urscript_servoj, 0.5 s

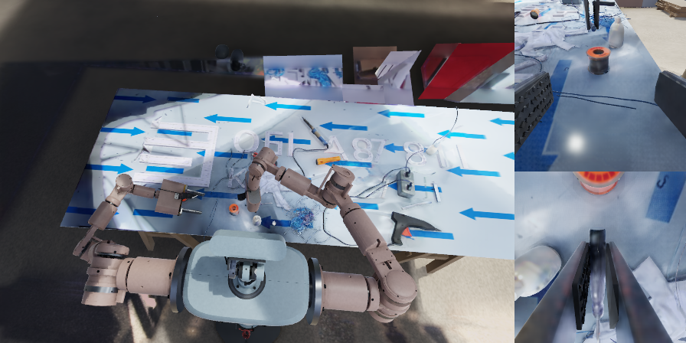R joints -18 110 14 -46 66 89 -38, 397 29 69, 0 7 -100, 98 20 1, 11. L joints -98 -55 109 -92 -105 74 85, 376 255 82, 0 -94 -34, -100 0 0, 81. Camera -108 -20 1301, 48 2 -88, 7 -100 2
servoj([-0.3095, 1.9154, 0.2484, -0.8091, 1.1504, 1.5516, -0.6650]) # right
rq_move(222) # right
servoj([-1.7036, -0.9623, 1.9011, -1.6097, -1.8351, 1.2859, 1.4886]) # left
rq_move(5) # left

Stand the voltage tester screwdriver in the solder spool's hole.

servoj([-0.5871, 1.4144, 0.4648, -1.5562, 1.1689, 1.1011, -0.4339]) # right
rq_move(242) # right
servoj([-1.6991, -0.9660, 1.9021, -1.6137, -1.8338, 1.2821, 1.4902]) # left
rq_move(1) # left
